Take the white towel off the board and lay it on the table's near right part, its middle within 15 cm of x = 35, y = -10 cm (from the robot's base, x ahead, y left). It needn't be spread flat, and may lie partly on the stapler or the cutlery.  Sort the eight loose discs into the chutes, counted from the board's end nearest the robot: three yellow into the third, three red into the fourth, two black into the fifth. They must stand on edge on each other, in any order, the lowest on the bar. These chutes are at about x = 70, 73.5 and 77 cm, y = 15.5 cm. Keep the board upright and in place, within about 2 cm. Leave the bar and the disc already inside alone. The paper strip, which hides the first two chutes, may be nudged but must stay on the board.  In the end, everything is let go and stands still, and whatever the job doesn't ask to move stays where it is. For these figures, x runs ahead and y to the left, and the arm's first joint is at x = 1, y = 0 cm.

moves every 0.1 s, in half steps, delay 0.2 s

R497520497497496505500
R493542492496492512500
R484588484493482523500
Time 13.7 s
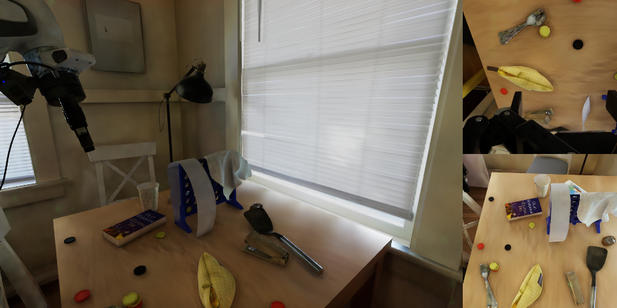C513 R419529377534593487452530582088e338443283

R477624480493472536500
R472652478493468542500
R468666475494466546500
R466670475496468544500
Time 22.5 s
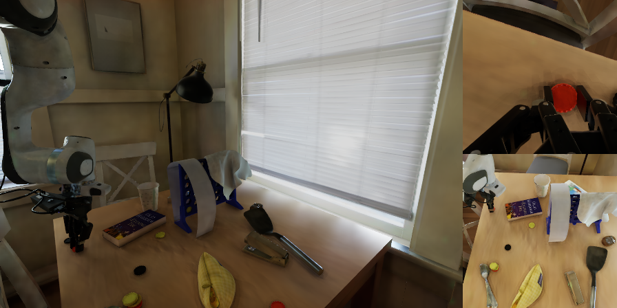C513 R375614410491598485416500554031e394452360

hold
hold
R501498497500500500515
R501498497500500500515
R501498497500500500515
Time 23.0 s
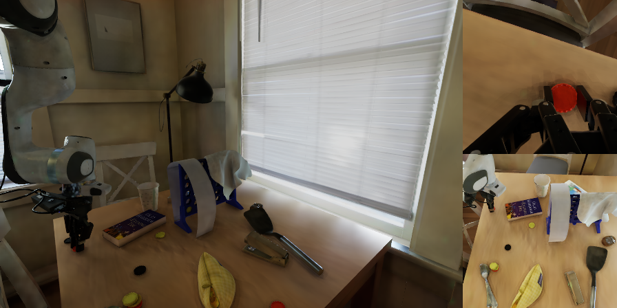C513 R375614411491598485416500554031e394453360

R501498497500500500507
hold
hold
hold
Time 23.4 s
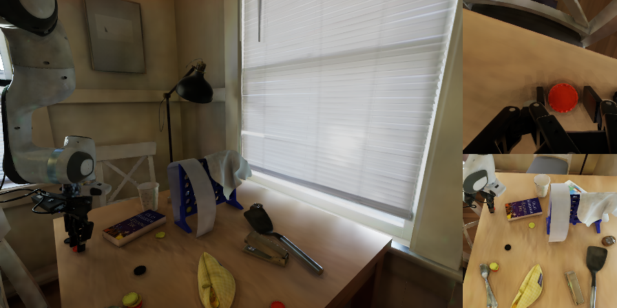C513 R375614411491598485416500555045e394451359

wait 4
R501476497502500499500
R501452497504498499500
R506404494507496496500
R512362485511494494500
R550362447510492492500
R588380411508488491500
R622422379505484490500
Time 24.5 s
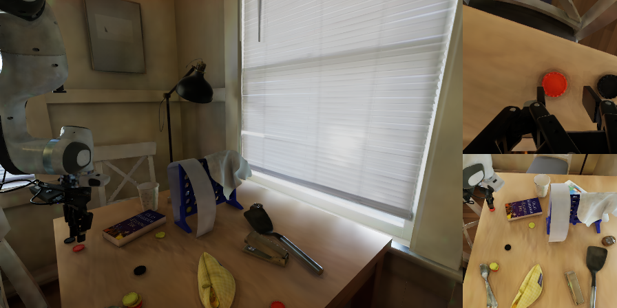C513 R375601413491599491416497554045e392445350

R636456364504484492500
R636476364503482495500
R633486373505482496500
R631488382507480496500
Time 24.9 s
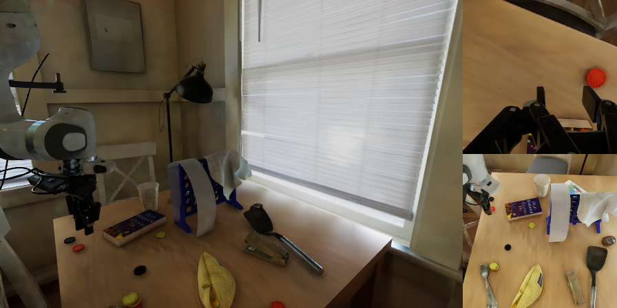C513 R394593397495600493413499549045e387436334

R633490386509480495500
R631490389509478495500
R631490389507478496500
R628494392507476496505
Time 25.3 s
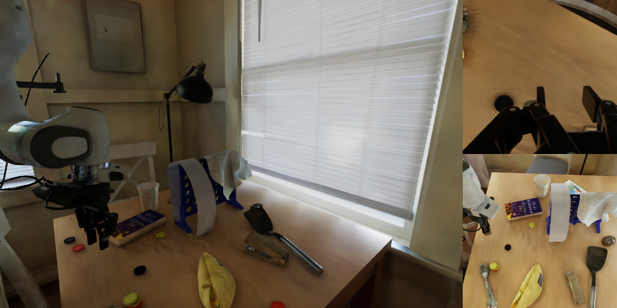C513 R415593379497600495409499541045e387433326

R628500396508476497505
R599524418508478497500
R575546439506480498500
R539558470504484499500
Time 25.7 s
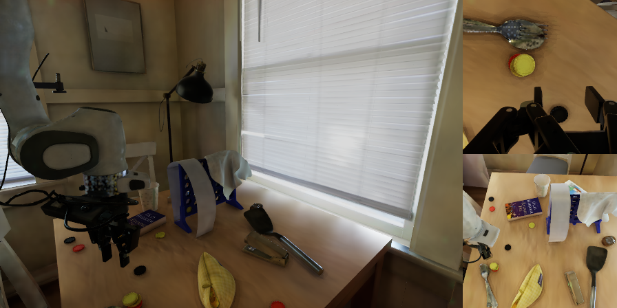C513 R434593363499600498406500533050e391433322

R515562489503488501500
R507548502501492502500
R506530511
R507516515
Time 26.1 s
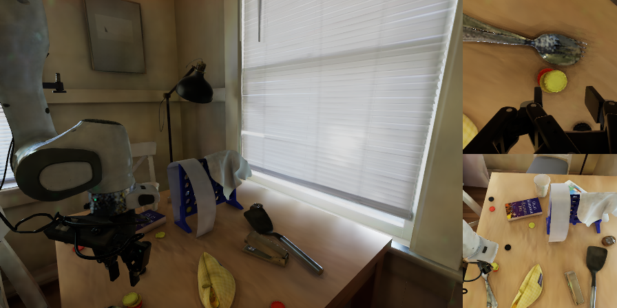C513 R438600357500600500404500527050e399435323

R509506516
R511504513
R510504511
R507504508
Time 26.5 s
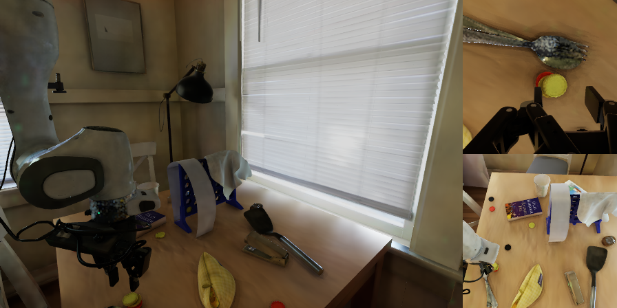C513 R438601358500600499403500526050e402437325

R504504505
R501504502
hold
hold
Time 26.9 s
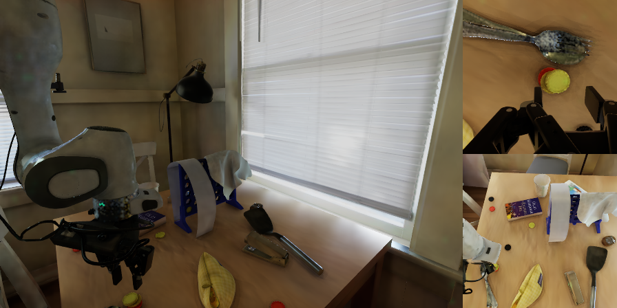C513 R439601359500600500403500526050e403437326

hold
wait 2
R504508501
R506520500
R508538499500500500505
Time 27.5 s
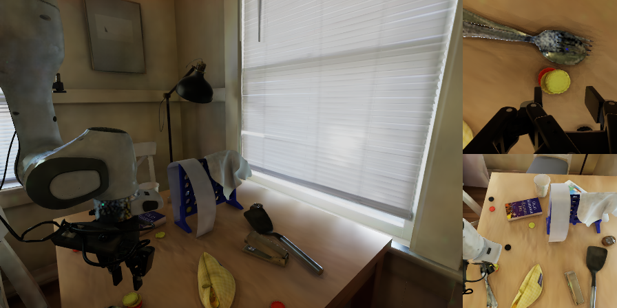C513 R439602359500600500403500526050e404438326

R509554501500500500505
R507558502
R505558503
R503548501
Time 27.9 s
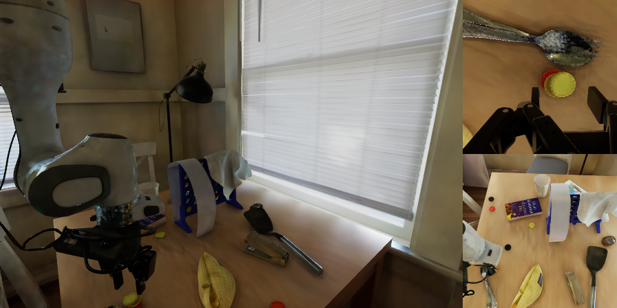C513 R440606359501600500403501526055e408441330

R503540501
R504528501
R505520503
R503510501
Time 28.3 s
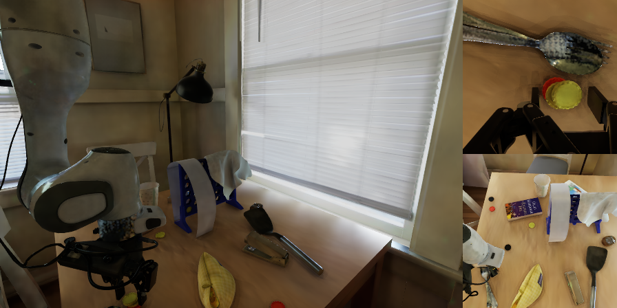C513 R440613359500600500403500526055e413445335

R503506501
hold
hold
hold
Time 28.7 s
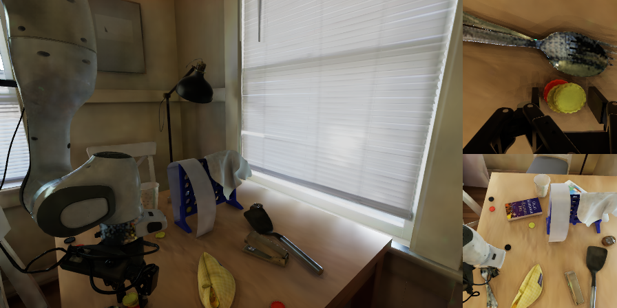C513 R440614359500600500403500526055e415447336

R500500500500500500460
R500500500500500500460
R500500500500500500460
R500500500500500500460
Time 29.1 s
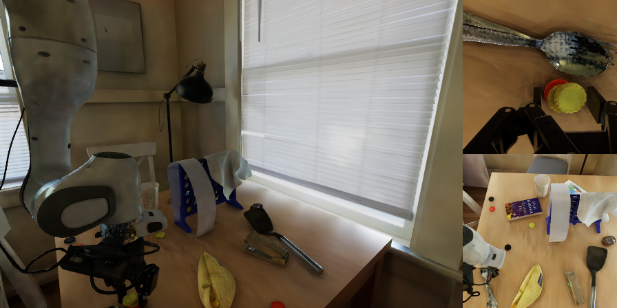C513 R441614359500600500403501526041e415447336

R500500500500500500469
R500500500500500500469
R500500500500500500469
hold
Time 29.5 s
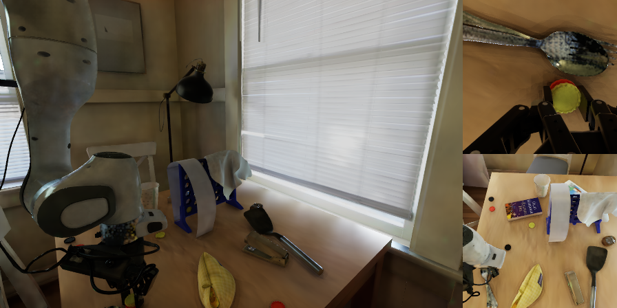C513 R441614359500600500403501526032e414446336

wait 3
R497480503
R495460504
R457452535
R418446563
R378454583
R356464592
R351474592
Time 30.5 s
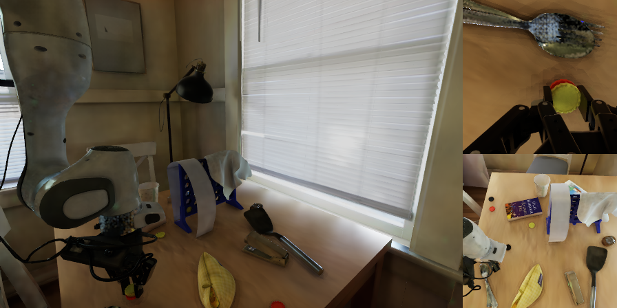C513 R435610368502600501403501525032e408444338

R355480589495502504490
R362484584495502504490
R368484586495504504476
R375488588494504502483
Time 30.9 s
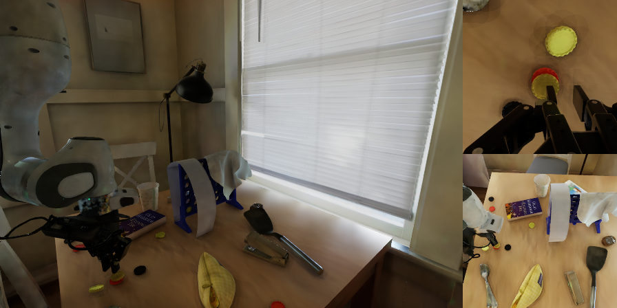C513 R412609384501600502403500524017e396443345

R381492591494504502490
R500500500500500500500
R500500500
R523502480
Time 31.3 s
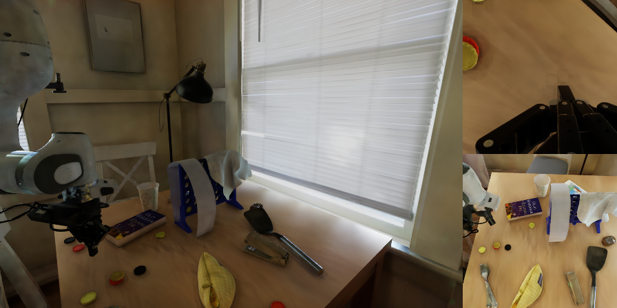C513 R395607398501600503403500524000e387443349

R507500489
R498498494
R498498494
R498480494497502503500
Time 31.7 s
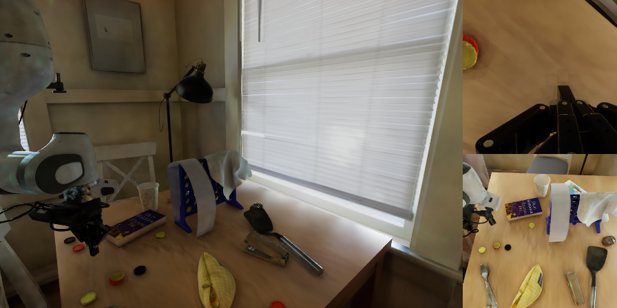C513 R398608396501600502403500526000e387442348

R497460492493508504500
R507426470486520509500
R519396449479532511500
R537404410480532511514
R549424376482528508505
R548454353484522508521
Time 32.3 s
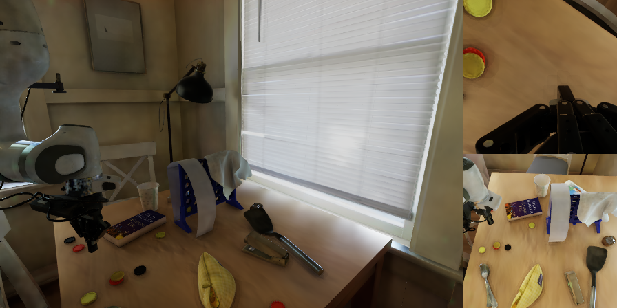C513 R401600392497600495408499538003e387438341

R543474344486518509512
R536488361488514508533
R531496378490512508522
R520518409491508505518
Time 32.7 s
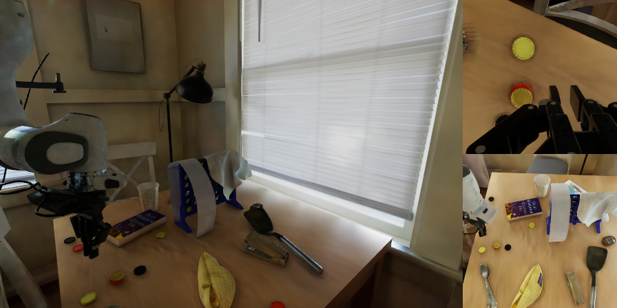C513 R409596374494599489413500549027e387434329

R512538435493504504508
R504544461495502504505
R501546477
R499536485
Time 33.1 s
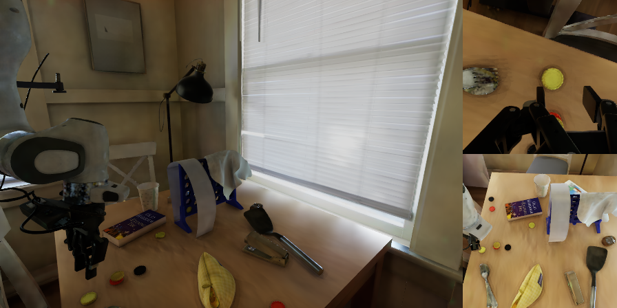C513 R412600364491599486415500553045e389434328

R503522491
R505510496
R508502499
R508500499
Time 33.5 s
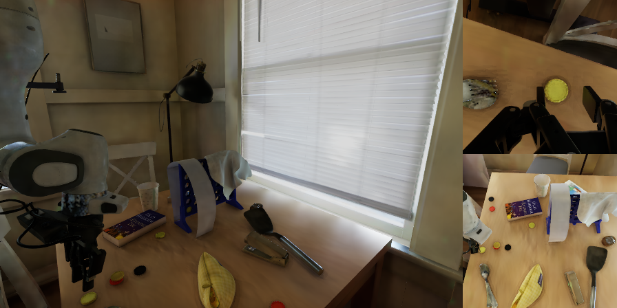C513 R411604362491598485416500554045e392436333

R506500498
R505500496
hold
hold
